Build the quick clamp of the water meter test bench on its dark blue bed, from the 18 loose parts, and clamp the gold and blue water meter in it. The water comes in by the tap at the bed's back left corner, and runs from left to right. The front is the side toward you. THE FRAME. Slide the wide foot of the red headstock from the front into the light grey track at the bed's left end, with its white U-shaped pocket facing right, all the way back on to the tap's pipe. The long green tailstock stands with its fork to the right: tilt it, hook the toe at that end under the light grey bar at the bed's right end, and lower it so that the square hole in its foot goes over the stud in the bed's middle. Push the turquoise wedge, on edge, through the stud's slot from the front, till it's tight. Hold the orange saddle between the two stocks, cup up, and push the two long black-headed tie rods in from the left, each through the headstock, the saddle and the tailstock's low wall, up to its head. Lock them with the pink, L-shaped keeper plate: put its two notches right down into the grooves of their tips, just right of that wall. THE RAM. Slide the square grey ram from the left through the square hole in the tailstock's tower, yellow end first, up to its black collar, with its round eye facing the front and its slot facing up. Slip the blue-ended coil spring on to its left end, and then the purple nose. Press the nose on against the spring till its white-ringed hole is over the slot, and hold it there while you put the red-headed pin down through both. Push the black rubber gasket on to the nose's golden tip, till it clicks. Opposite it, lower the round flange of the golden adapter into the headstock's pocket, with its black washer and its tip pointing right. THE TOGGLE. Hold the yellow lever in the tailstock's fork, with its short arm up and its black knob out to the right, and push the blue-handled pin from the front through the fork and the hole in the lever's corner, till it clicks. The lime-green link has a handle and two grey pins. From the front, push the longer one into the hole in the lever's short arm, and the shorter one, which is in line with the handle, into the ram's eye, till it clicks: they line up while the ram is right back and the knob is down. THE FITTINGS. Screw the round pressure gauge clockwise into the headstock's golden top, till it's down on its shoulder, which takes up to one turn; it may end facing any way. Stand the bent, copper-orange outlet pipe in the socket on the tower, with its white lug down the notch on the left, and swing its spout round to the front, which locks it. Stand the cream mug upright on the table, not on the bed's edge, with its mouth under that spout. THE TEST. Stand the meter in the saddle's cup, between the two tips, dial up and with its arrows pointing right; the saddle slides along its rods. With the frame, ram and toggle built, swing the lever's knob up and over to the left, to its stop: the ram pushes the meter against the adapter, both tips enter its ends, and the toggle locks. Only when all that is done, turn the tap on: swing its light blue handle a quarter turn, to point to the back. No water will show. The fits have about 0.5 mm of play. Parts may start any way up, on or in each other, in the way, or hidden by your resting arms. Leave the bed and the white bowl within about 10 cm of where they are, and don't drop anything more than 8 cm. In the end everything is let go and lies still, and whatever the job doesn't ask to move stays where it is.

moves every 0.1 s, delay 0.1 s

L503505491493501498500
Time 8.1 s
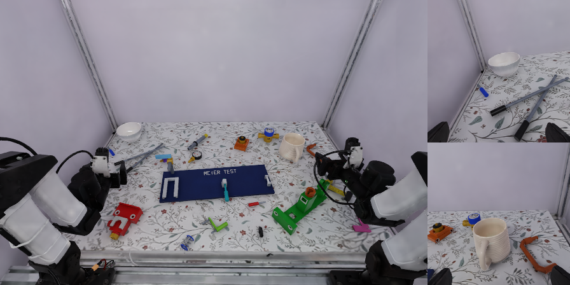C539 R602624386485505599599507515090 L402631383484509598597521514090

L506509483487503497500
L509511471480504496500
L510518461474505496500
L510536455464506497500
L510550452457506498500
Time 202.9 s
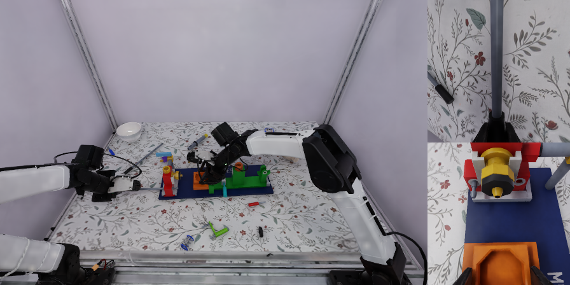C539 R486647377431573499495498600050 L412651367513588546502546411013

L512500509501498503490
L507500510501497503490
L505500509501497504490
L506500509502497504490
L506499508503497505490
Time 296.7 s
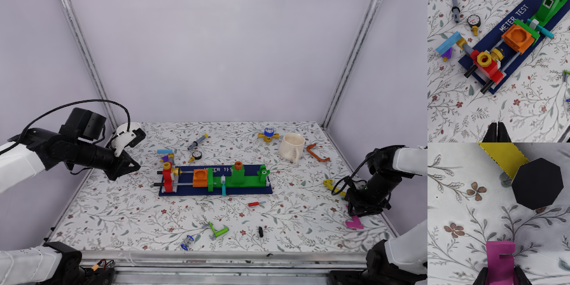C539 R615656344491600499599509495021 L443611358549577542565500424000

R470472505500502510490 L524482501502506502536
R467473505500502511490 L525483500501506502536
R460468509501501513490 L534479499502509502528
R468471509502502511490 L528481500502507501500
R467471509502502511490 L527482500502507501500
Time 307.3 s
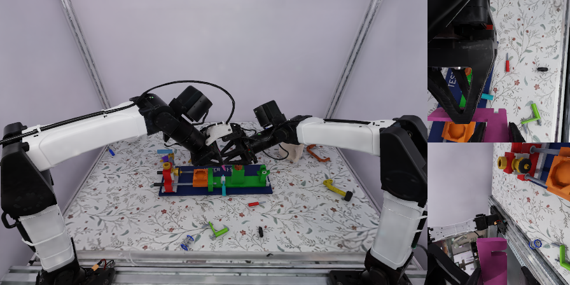C539 R506610366410540484539592509033 L504604356559579514518504402020

R536483508504501499500 L497500501
R545483508507502496500 L492509506499501506490
R548483503511501494500 L488518511499504511490
R547482495517498491500 L486529520498506517490
R547483491522496489500 L484541526497508521490
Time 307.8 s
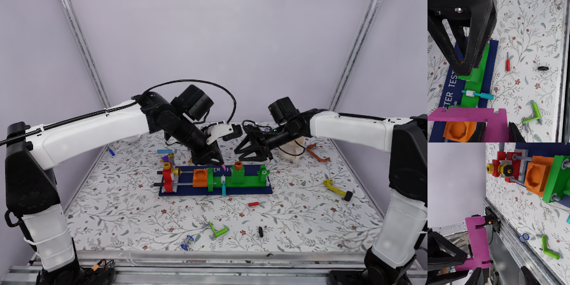C539 R519610369412545488544589509033 L504605358557581513517505402020

R536485492520496491500 L484538520497507519490
R534489493520496490500 L483540516496508518490
R534494493520496489500 L482539514496509518490
R531496495519497489500 L486532514497508515490
R536497494521497488500 L488538517497507515490
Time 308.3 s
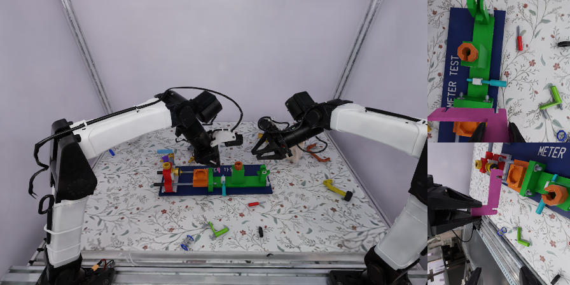C539 R532607367418557495554580526033 L502617367541591508509504401020

R539500493523497486500 L489542517496506514490
R543504492524497484500 L491539515497506511490
R544504493526498483500 L492537512497505509490
R544504493527498482500 L489532505497503508490
R544505494527498482500 L489526501497503506490
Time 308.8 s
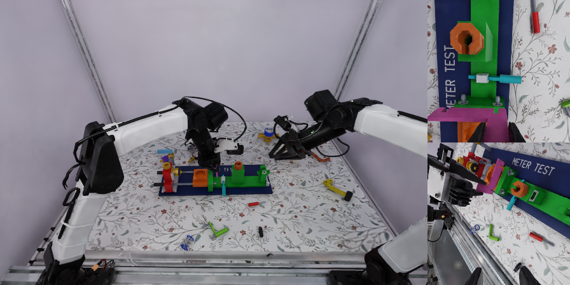C539 R546608364427568510564562545033 L501631373529596503504502400020

R543506495526498481500 L490518499498502504490
R543506497526498481500 L491515499498502504490
R542506497526498481500 L492511500498501503490
R540505499525498482500 L494508501
R530502502521498485500 L494508500
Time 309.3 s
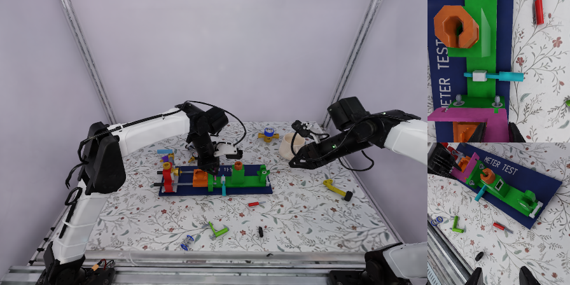C539 R561611359442576529574534558033 L500634373526596502503501400020

R525500504519498487500 L494508500
R521500504516498489500 L494507500
R521501503515498490500 L495507500
R516498504513498492500 L497506499
R513497505512498493500 L498505498
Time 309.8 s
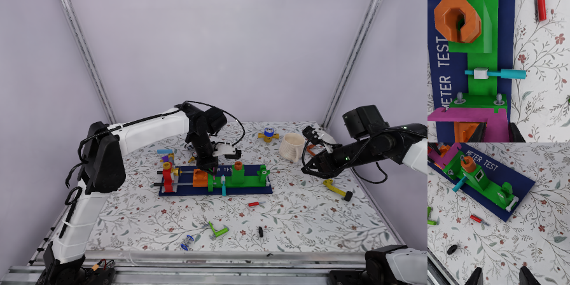C539 R569613357451577541576515563033 L499635374526597502502501400020

R511497505510499494500 L499503497
R512498504510500495500 L500501498
R511497504509500495500
R511497504509500496500
R510497504508500496500 L501499498
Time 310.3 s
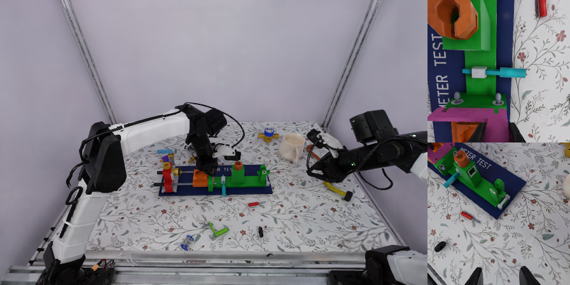C539 R573613356454576546576506565033 L498636373525597501502500400020

R509498504507500497500
R506497505506500497500
R504496506505499498500 L501499498
R503496507505499498500
R503496506504499498500
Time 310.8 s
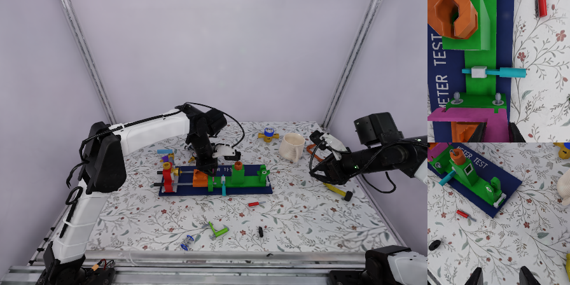C539 R575614355456576549576503565033 L498637373525597501502500400020

R502496506504500498500
R502497505504500499500
R501497504503500499500
R501498503
hold
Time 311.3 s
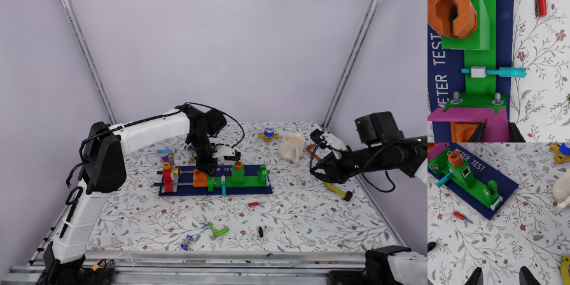C539 R575613357457574551576500565033 L498637373524597501502500400020

hold
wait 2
L502501501501500497490
L504503503501500494490
L502504502501500493490
L503498503502500492490
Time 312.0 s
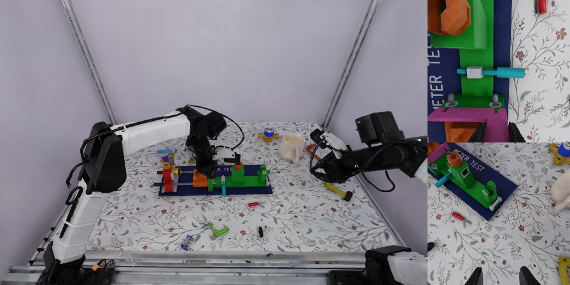C539 R575613357457574551576499565033 L498640372524597499502498400020

L501491504503500493490
L500490504502500494490
L499490504502500495490
L498491504502499495490
L498491504501499495490
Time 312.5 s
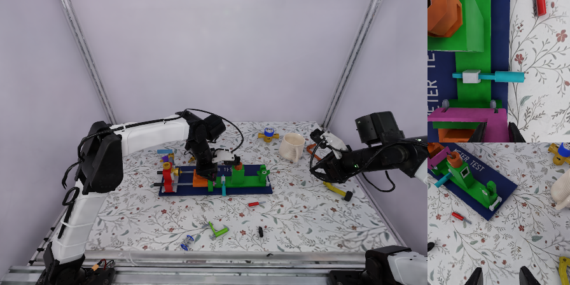C539 R575613357457574551576499565033 L498641372527596499501499400020

L498490504501499496490
L498490504501499496490
L498490504501499497490
L498490504501499497490
L499490504501500497490
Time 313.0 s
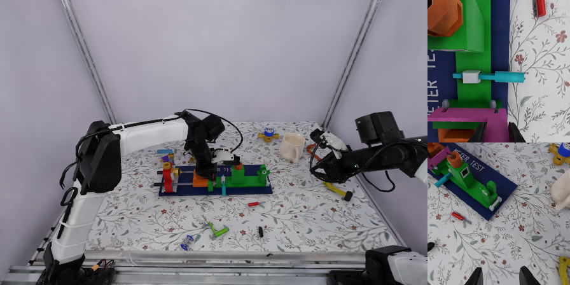C539 R575613357457574551576499565033 L498641372529596499502499400020

L499491504502500497490
L499492504
L500493503
L501496502
L502500502
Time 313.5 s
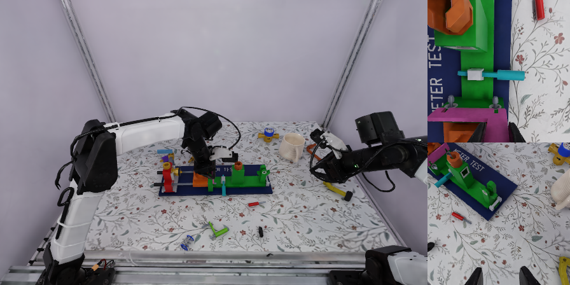C539 R575613357457574551576499565033 L498639373531595500502499400020

L501502501
L500502501
L500502500
L500502500
L500502500
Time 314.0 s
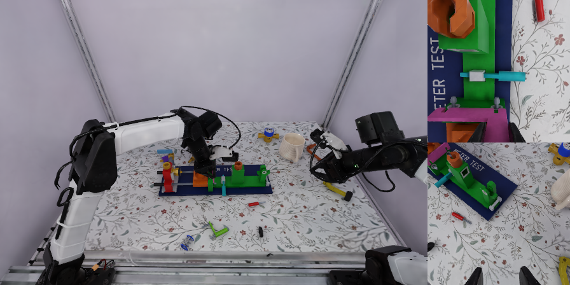C539 R575613357457574551576499565033 L498638373532595501502500400020

L500502500
L500502500
L500502500
L500502500
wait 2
L500502500
L500503500
L500504500
L501505500
L501506499
L500506499
L500507499
L499508498
L499507498
L499506498
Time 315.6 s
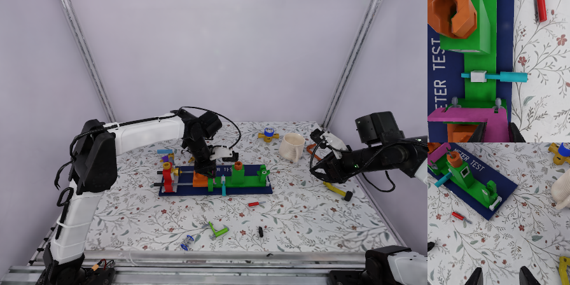C539 R575613357457574551576499565033 L498639373532595501502501400020

L500504498
L500503499
L500503499
L500503499
L500503499
L500503499
L500502499
L500502499
hold
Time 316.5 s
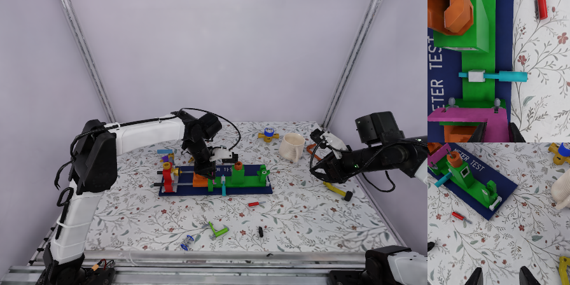C539 R575613357457574551576499565033 L498640373532595501502501400020

hold
L500503499499500501490
L500505499499500502490
L500507499
L500509499
L500511499
L500513499
L500515499
L499515498
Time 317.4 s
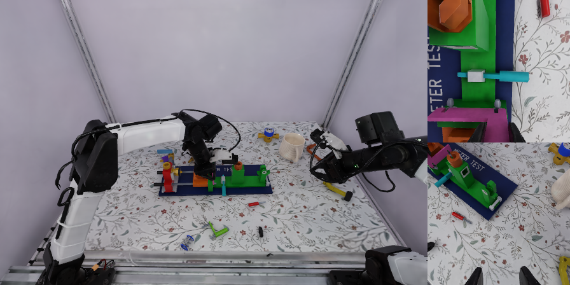C539 R575613357457574551576499565033 L498642373531595501502501400020

L499514498
L498512498499500502490
L497511497498499503490
L495512496497499504490
L494514495497499505490
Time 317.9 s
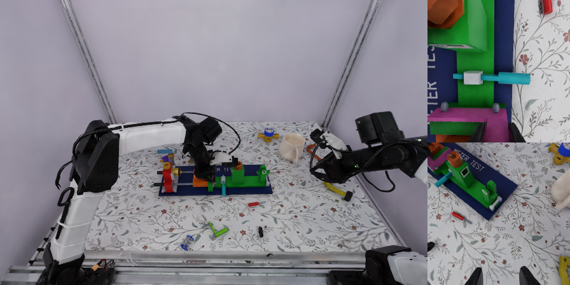C539 R575613357457574551576499565033 L498644373531595501502501400020

L493516494496499505490
L493515495496499505490
L493514495496499505490
L493514494496499505490
L494514494496499505490
L494514495496499505490
L493514494496499505490
L493514495496499505490
L494514495497499504490
L495513496497499504490
L495513496497499504490
L494513496497499504490
L494513496497499504490
L494513496497499504490
L495513495497499504490
L495513496497499504490
L495513496497499504490
L494513496497499504490
L498505499499500501490
L502498501501500499490
L502498501501500499518
L501499500501500500518
L500499501501500500516
L501496500
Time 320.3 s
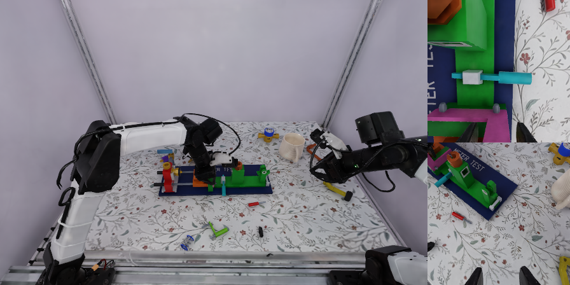C539 R575613357457574551576499565033 L497646373530596501502500400036

L502492501
L503491501
L503491501
L498485499500500498500
L493479498499501499500
L491469497
L491459498
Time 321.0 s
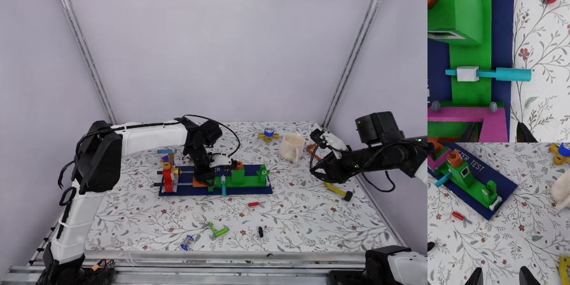C539 R575613357457574551576499565033 L496647372527596499502498400036

L492452501502500496500
L492450503503499496500
L493448514504495493500
L495446526506491491500
L493452539507485490500
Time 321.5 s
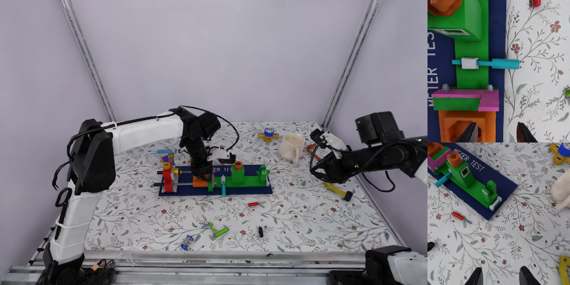C539 R575613357457574551576499565033 L494637372527596499503499400036

L491457546507481489500
L492467540506483491500
L490476543506482491500
L490482547506480490500
L492487542506483491500
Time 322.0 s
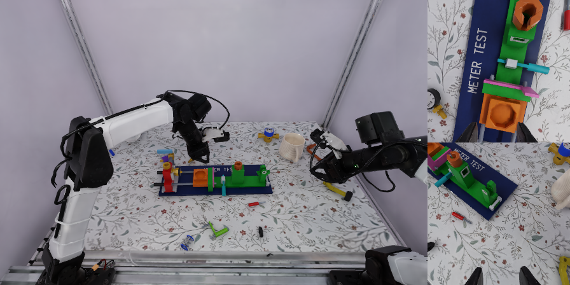C539 R575613357457574551576499565033 L491627384534593510521503402036

L490490548507481490500
L490494551508480490500
L492496544507483491500
L488503547506482491500
L486507549506481491500
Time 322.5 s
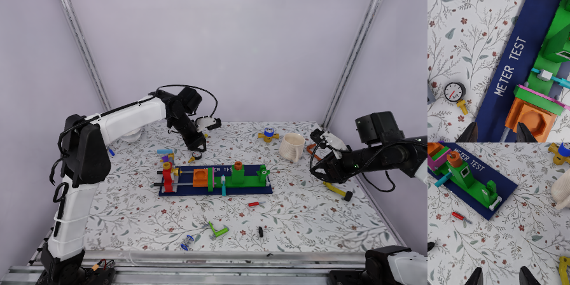C539 R575613357457574551576499565033 L487625397539589523541505409036

L487508545506483492500
L484512548506482491500
L483513549507481490500
L485511546507483491500
L482514548507482490500
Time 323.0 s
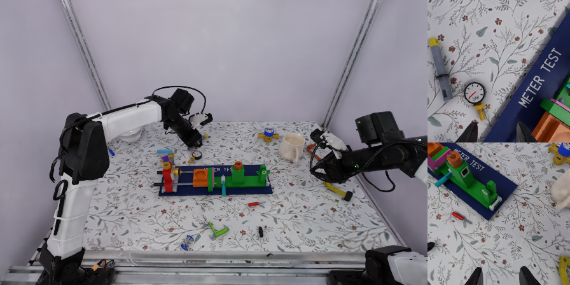C539 R575613357457574551576499565033 L482630409540586533558505419036

L482515550508482490500
L481516547508483490500
L481518547508483490500
L482517545508485491500
L484514541509487491500
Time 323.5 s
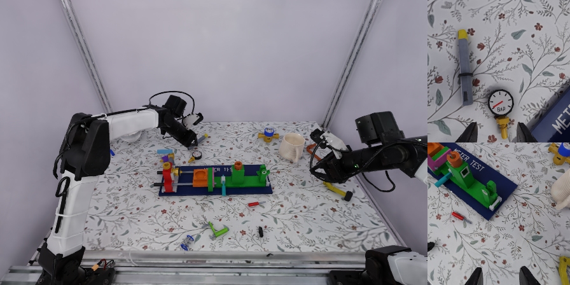C539 R575613357457574551576499565033 L475639421539581543572502431036

L488508534508490493500
L490507528507492494500
L492504526507493495500
L492506524506494496500
L490508522505494497500
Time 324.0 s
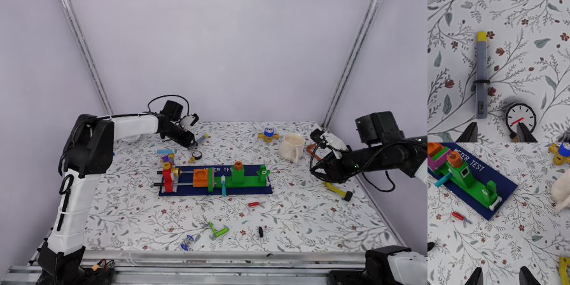C539 R575613357457574551576499565033 L473644428539577550578501438036

L490506519504495497500
L491505518504495498500
L492504516504496498500
L493506516504496498500
L493507516503496498500
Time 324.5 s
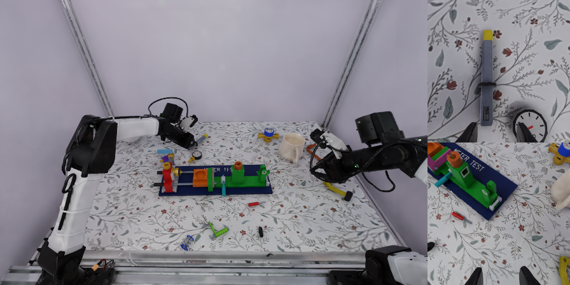C539 R575613357457574551576499565033 L472648430538577551580500440036

L492506515503497498500
L492504514503497498500
L493499514504497498500
L494496514504497498500
L494496513504497498500
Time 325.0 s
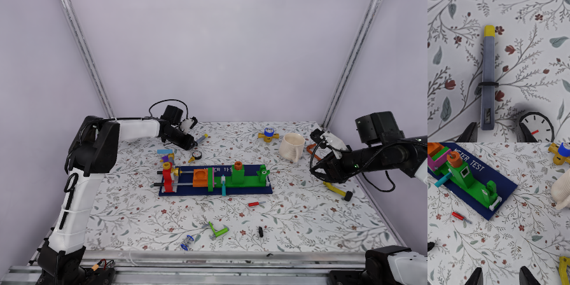C539 R575613357457574551576499565033 L471650431538577551580500440036

L494497513504497498500
L494497512504498499500
L495498509503498499500
L498498505
L501498501
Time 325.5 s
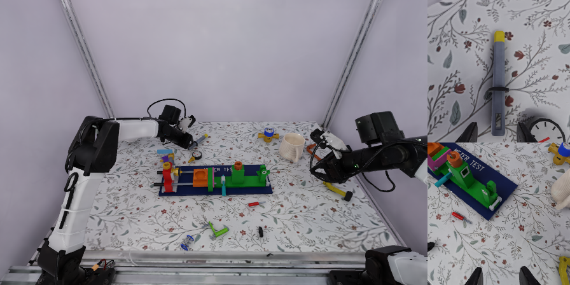C539 R575613357457574551576499565033 L469650434538575554582500443036

L502499499
L502500499
L502500498
L502500498
L502500498
L502500498
L502500498
L501500498
L501500498
L504506501
L507512505
L509518506
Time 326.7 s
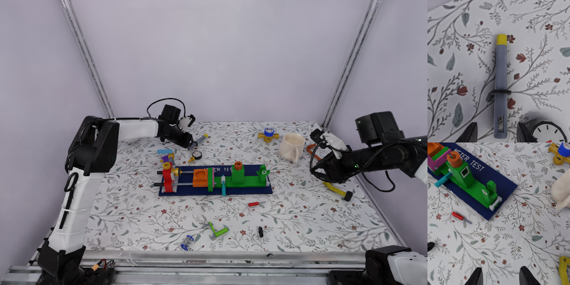C539 R575613357457574551576499565033 L469650434538575555582501443036

L509518508
L509512508
L509500508
L509495510504501498500
L508495511504501498500
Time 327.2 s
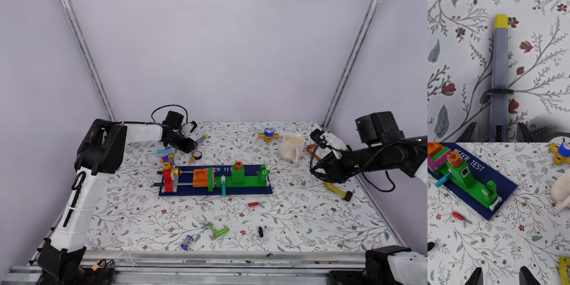C539 R575613357457574551576499565033 L470658435536577552582500443036

L507497510503501498500
L506501509
L506503507
L507501507
L507498506
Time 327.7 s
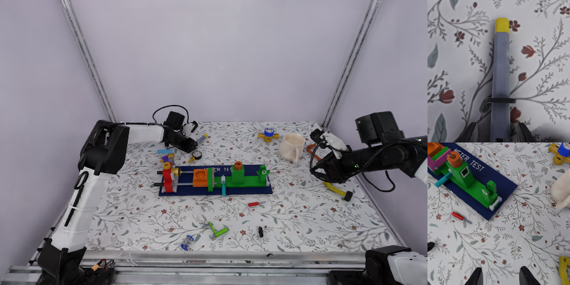C539 R575613357457574551576499565033 L471660437537577553582500443036

L506495506
L506493506503501499500
L505493506
L505494505
L503497502
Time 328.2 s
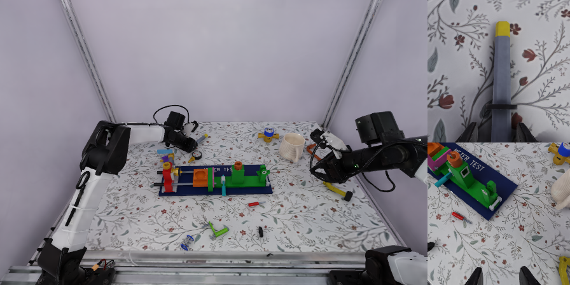C539 R575613357457574551576499565033 L472660438537576554582500443036

L502500500
L501502499
hold
hold
hold
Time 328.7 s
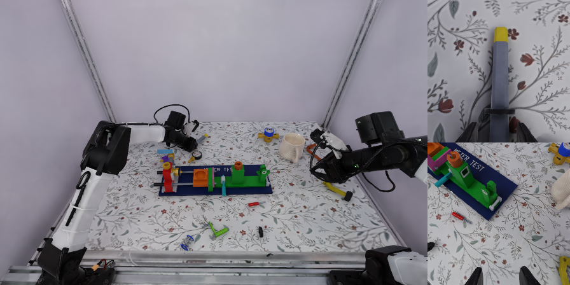C539 R575613357457574551576499565033 L473659438538575554582500443036

L500500500500500500464
L500500500500500500464
L500500500500500500480
L500500500500500500486
L500500500500500500486
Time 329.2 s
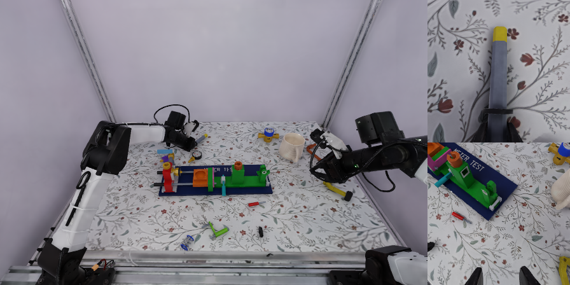C539 R575613357457574551576499565033 L473659438538575554582500443016

L500500500500500500486
L502492494499503501490
L504483488498507501490
L507469478497513502490
L510455467497517502490
L512444454497523502490
L514435447499527501490
L514439444501528499490
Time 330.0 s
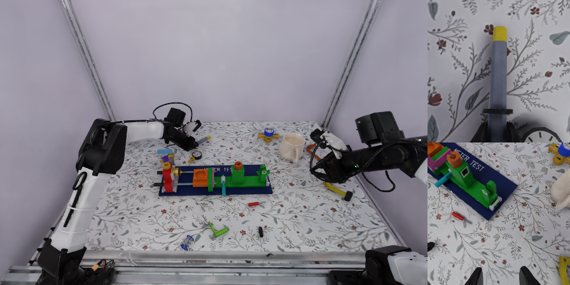C539 R575613357457574551576499565033 L475653432543578546573500432016

L512450444501528499490
L508467453500523499490
L507476452499523499490
L507479450500524498490
L505479454500521498490
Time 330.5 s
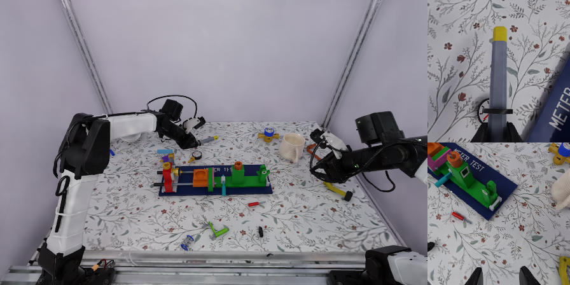C539 R575613357457574551576499565033 L479641417554577534552501415016

L507476452502522496490
L508475450503523494490
L506479455503520495490
L507483454503521494490
L507485454504521493490
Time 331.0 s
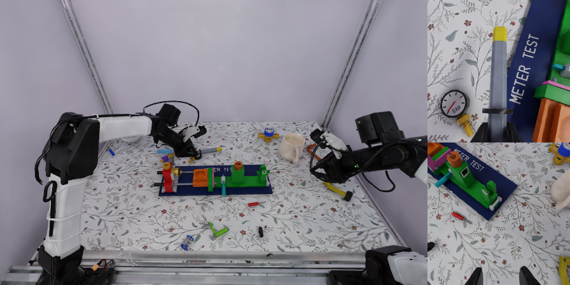C539 R575613357457574551576499565033 L481640402561576520531500405016

L505488461503518494490
L506489464503516494490
L507488469504515493490
L505489472503512494490
L505490474502511494490
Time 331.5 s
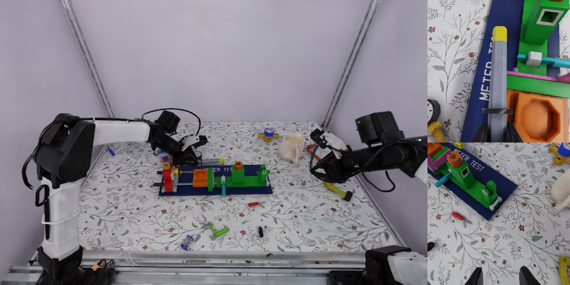C539 R575613357457574551576499565033 L482642391566575510514500401016

L506489479502509494490
L505490479502508494490
L504489481502506495490
L504491482500506496490
L504493483499505497490
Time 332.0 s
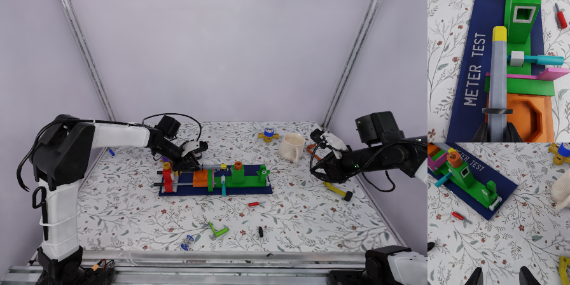C539 R575613357457574551576499565033 L484643386569572506507502400016

L503495484499505497490
L503497483498504497490
L502498483498504498490
L501498484497504499490
L499498484497503499490
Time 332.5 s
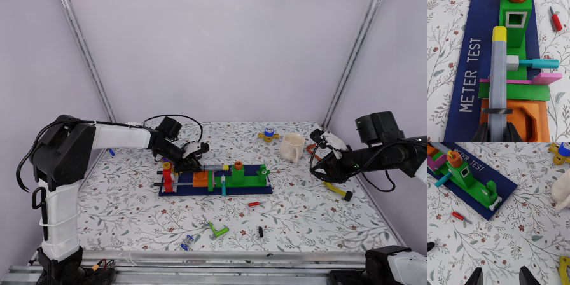C539 R575613357457574551576499565033 L486643385570571505504503400016

L498498485497503500490
L497498486497502500490
L497498486497502500490
L496498486497502500490
L497498487497502500490
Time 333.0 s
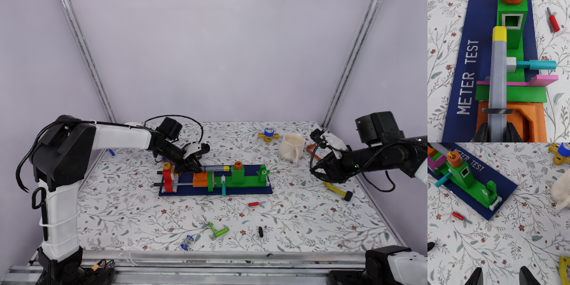C539 R575613357457574551576499565033 L486643384571571505503503400016

L497498491497501500490
L498498494
L500495498
L501493501
L502493503
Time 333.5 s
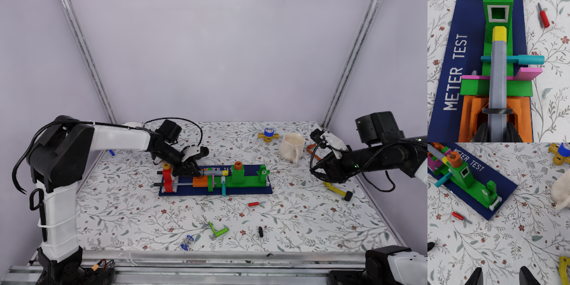C539 R575613357457574551576499565033 L485644380570572501502499400016

L502495503
L502498503
L501498503
L501498503
L501499503
L502499503
L502499503
L502499503
L501499503
L501499502
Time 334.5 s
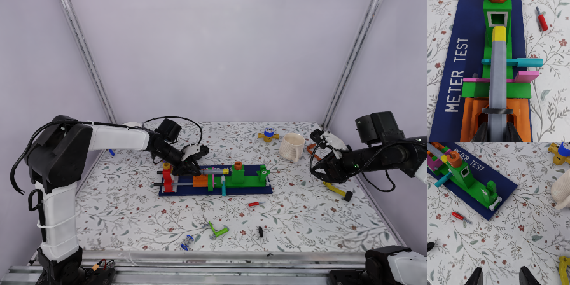C539 R575613357457574551576499565033 L485643380570571501502500400016

L501499502
hold
hold
hold
L499502500
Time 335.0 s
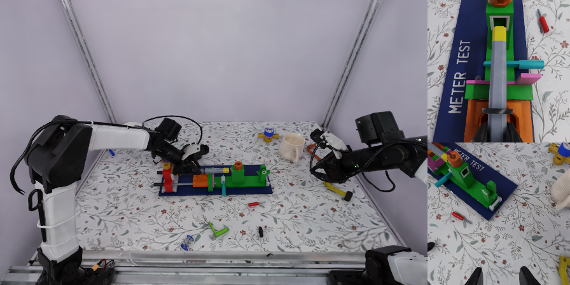C539 R575613357457574551576499565033 L486642381571571502502501400016

L499502499
L502502500
L504502500
L505501501
L505502501
L504504500
L503507499
L502508500
